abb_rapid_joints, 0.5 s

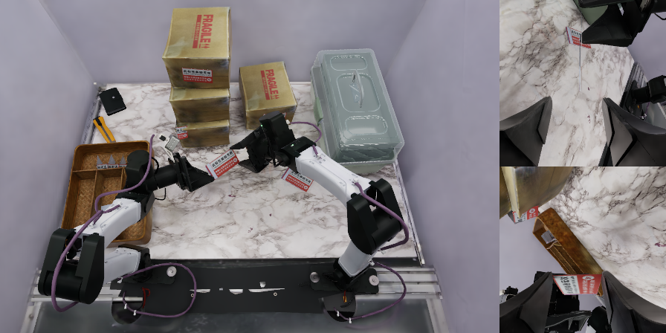R joints 36 98 73 -21 -12 85, 334 25 156, 41 58 -71, -53 -48 -70, 52. L joints -9 68 22 31 51 -34, 262 124 148, 48 -86 -18, -53 -45 72, 54. Camera -133 -19 982, 46 1 -89, 4 -100 1
T_ROB_R: MoveAbsJ [35.9,98.0,72.9,-21.1,-12.5,85.1], vmax, fine, tool0;
T_ROB_R: g_MoveTo 51.8;
T_ROB_L: MoveAbsJ [-8.5,68.5,22.1,30.6,51.4,-34.2], vmax, fine, tool0;
T_ROB_L: g_MoveTo 53.6;

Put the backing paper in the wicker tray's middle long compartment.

T_ROB_R: g_MoveTo 45.6;
T_ROB_L: MoveAbsJ [-8.8,68.9,23.9,31.4,50.7,-34.9], vmax, fine, tool0;
T_ROB_L: g_MoveTo 53.7;
